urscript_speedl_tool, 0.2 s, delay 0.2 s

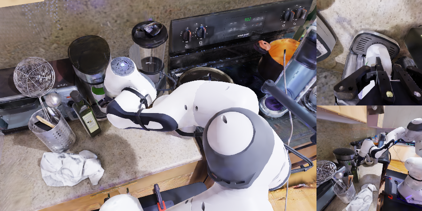R -212 712 547, -31 90 31, -70 0 -71, 17. Camera 832, 0 80 60, 100 0 0

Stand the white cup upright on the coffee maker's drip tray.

speedl(in_tool([-0.005, 0.000, -0.003, 0.00, -0.01, 0.00]), a=5)
rq_move(141)
